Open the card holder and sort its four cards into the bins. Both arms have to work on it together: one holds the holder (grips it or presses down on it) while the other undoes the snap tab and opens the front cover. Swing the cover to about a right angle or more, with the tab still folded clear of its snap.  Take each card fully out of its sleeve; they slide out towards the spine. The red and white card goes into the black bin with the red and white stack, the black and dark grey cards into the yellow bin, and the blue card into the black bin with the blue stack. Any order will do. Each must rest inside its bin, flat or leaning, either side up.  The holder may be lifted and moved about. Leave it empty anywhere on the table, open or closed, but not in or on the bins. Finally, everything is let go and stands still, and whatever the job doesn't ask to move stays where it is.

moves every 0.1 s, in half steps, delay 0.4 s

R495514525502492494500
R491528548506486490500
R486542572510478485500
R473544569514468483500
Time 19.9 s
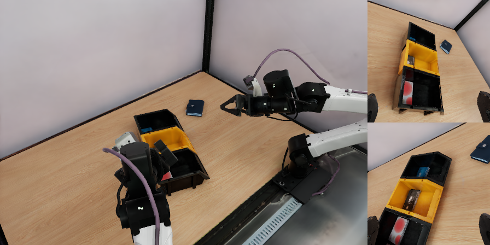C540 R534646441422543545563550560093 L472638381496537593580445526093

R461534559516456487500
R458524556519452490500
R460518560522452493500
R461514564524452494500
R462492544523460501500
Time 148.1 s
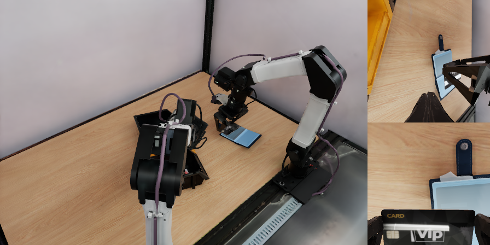C540 R536684462482598510573506568084 L509671437531563571555427541000

R453480478496522499500 L441466427516492524500
R466484482497516500500 L453466444514494520500
R466484484497518500500 L453462444514494520500
R466484484496520499500 L451472437513494522500
R452478480497522500500 L441482421509492523500
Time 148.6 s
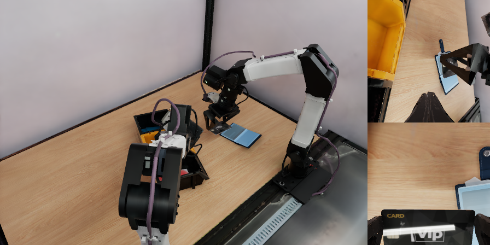C540 R525680458479597510578510562084 L501664426525559577559428536000

R462484483498516499500 L452486436506494521500
R463486485498518499500 L454476440509494521500
R462488483497520497500 L452484436507494522500
R444486479497522500500 L444490421505492525500
R459490484498518499500 L455492436505492522500
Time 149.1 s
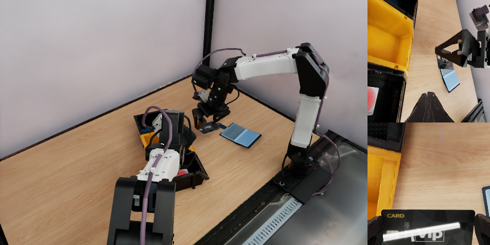C540 R514676453476597510581515556084 L494655415518552583564430531000

R457492482498518499500 L454488437506492521500
R452492483498520499500 L453496434505494522500
R433490477497522500500 L444500421503492524500
R452496480498518499500 L458498438502494520500
R456500481498518499500 L464494438503496521500
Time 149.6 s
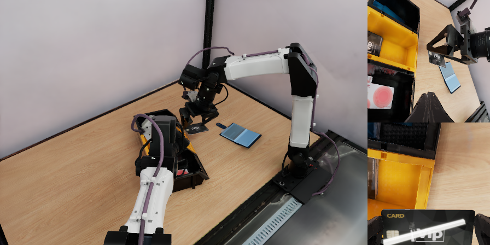C540 R504673449474596509585518549084 L488647405512546588569432526000

R458504485500520497500 L462502436500496521500
R442500485500522500500 L453500426502494523500
R439522482500518500500 L452496420502496523500
R450546484500518497500 L461490420505500522500
R471568497501514496500 L478508445497504516500
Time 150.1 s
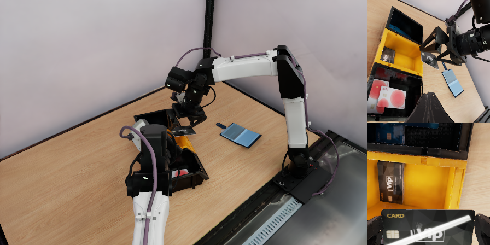C540 R492672444473596510589521541084 L479641394502541591573437526000

R481572507503512497500 L496520471492508512500
R484562513504508501500 L511524491490510505500
R494546513506506500500 L511518496493510505500
R497546513504504498500 L507512498496506505500
R498546512 L506510500499504504500
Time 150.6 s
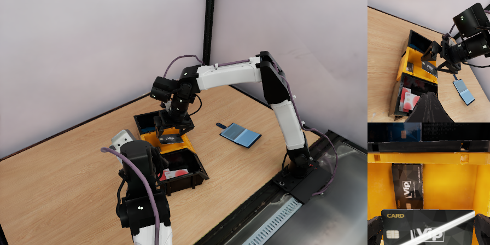C540 R481680440474596509592522534084 L470637381493535593578443528000

R502548510 L503508500
R505548510504502495500 L502508501
R505540510504502495500 L500506500
R505536510504502495500 L500506500
R505536510504502495500
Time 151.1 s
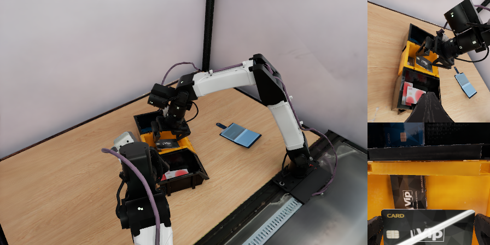C540 R480685440473596510592523533084 L472638380495537593579445526000

R508538509504502495500
R511538509502502494500 L499496502
R511532509502502494500 L496496502
R509526508504502495500 L496496502
R511522509504502495500 L496496502
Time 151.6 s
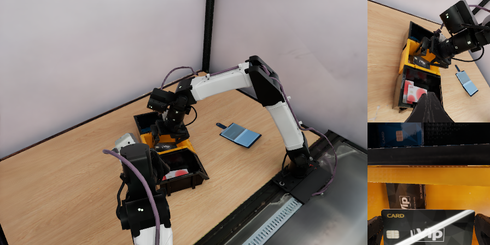C540 R479689440472596510592523533084 L472639380496538593580445526000

R512520508504502495500 L496496502
R512520508502502494500 L497496500
R512520508502502494500
R512516508502502494514
R510512506502502494509
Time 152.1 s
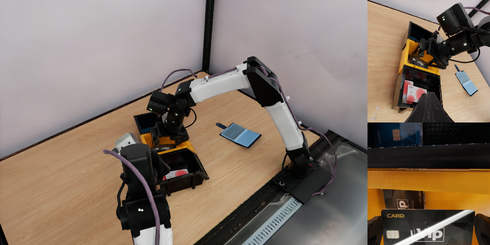C540 R478690441472596510592523533084 L472639380496537593580445526000

R506506505503502497508
R503502503
hold
hold
hold
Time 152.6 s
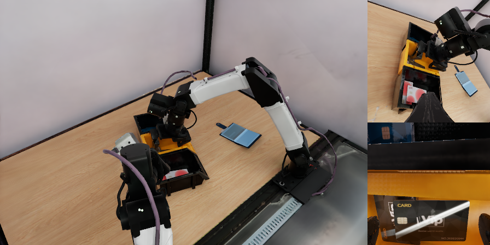C540 R480693441475596511592520533093 L472639380496537593580445525000

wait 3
R503476500 L513510522495502496500
R506452500 L528520545492504491500
R508426499 L540532568490504487500
R505402497500500506500 L541540579487502484500
R503382497501498508500 L533538578490496484500
R510378501501498508487 L532532577493494484500
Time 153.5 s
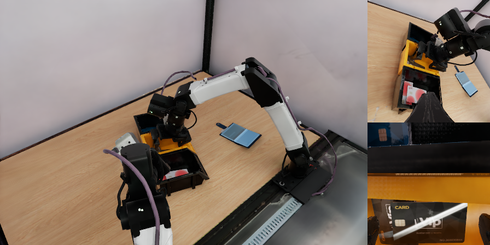C540 R481693441476596512593519532093 L474639382498537593580445524000

R516378506501496508487 L533528578494496482500
R522386505502494507490 L536524581494496482500
R522412505500494506500 L526508559500496487500
R534430518496504505470 L529496561503498487500
R548444533492516504471 L534486565506498487500
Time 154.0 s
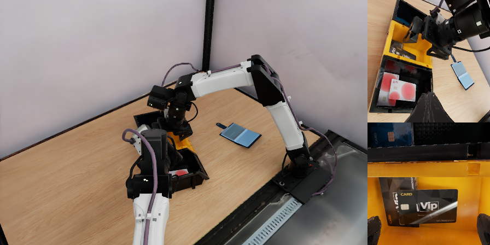C540 R482682441477597512593518532081 L483649396506548587576441528000

R562448542487524502481 L542494580503500484500
R552456528487520502500 L534496563500500487500
R560468525486520501470 L532502558499500486500
R566480524484522500470 L535494561503500484500
R579488533480526499481 L546500579501504483500
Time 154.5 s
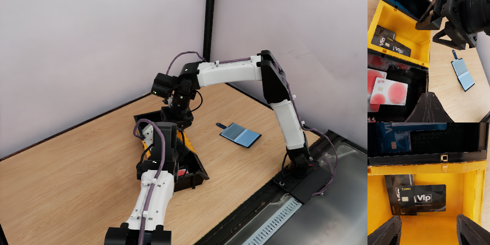C540 R487674446478597512595518527051 L489657408510554584571438532000

R564480530485522503500 L541504563499504486500
R559482532485524503500 L542506562497504485500
R560486528486524501500 L546502563499504483500
R571494531484528500500 L556506576497506482500
R559492524487522500500 L547510559497506485500
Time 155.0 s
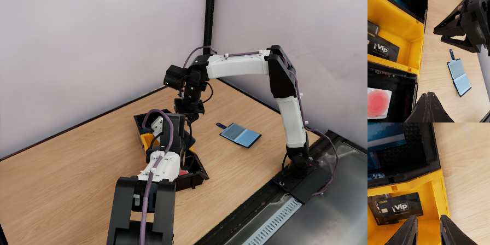C540 R500674455484598509598516510021 L494662419513558581567435536000

R560494528489524501500 L546512557496506483500
R557498525489522501500 L547510559494506482500
R568506531487526500500 L556512573496508480500
R552500528490522502500 L550512558496508483500
R549500531492524504500 L551518554493508484500
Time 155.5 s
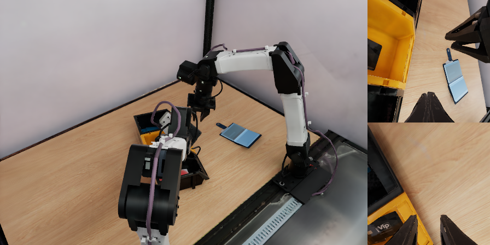C540 R512678463489599506599511491021 L500667431518560578562432538000

R548502530493524505500 L551516557491508482500
R558508536493528502500 L558516570493508481500
R547502532495522503500 L550520553490508484500
R547502534496524502500 L551530546487508484500
R547506534496524502500 L551530548487508484500
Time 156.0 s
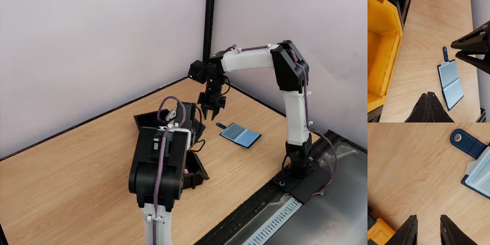C540 R523682469495600502597506477021 L507671442524561576557428539000

R557516541496530499500 L558530562486508483500
R548512533496524499500 L549530544486508486500
R542514531497526497500 L550538540483508486500
R536518525497526497500 L552540541482508484500
R543524526497532495500 L559540558481510482500
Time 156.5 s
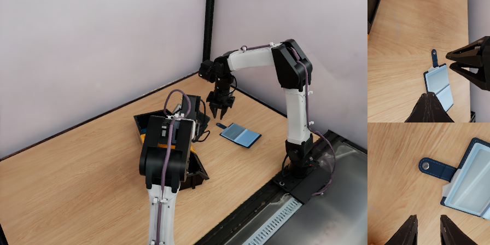C540 R534686477498600500592502461021 L514675455531560574552424540000

R537520521497526495500 L550536537483508486500
R525512514498524496500 L549544531480508486500
R507504504498518499500 L549542531479508485500
R503502500498518499500 L555534547482510484500
R503500497498516499500 L547536534482508487500
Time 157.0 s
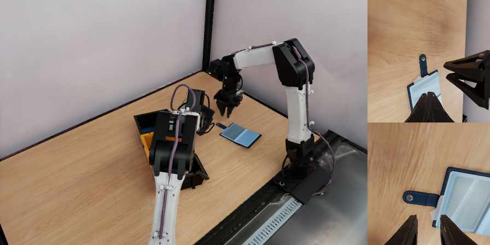C540 R542689483499600499584500445021 L521680468538560570547422542000

R506504492491512498500 L541542516478508489500
R511508491487508497500 L538538508479508490500
R512508489485506496500 L538530511482508490500
R512506489484504497500 L535530506484508491500
R509498489486504498500 L531530500484506491500
